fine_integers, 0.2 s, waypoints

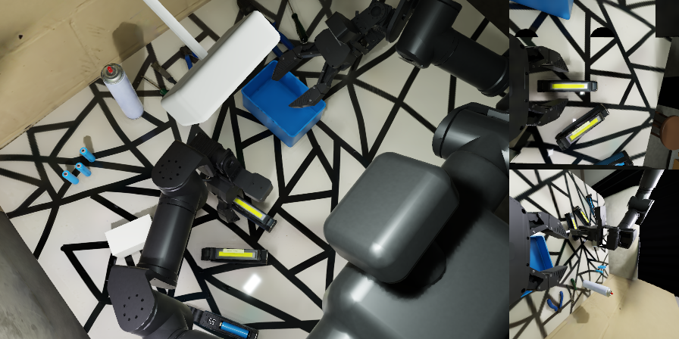R 377 -217 229, 31 76 -57, 93 -37 1, 70. L 315 5 39, -26 -3 -97, -8 100 -1, 69. Camera 130 190 1201, 18 -22 -96, -78 -63 0
37679,-21722,22887,-19882,-13547,-10423,6991,31500,538,3869,1152,-28751,308,6914

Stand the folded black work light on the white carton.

37686,-21746,22885,-19871,-13552,-10423,7014,31111,695,2031,1094,-28758,121,6541
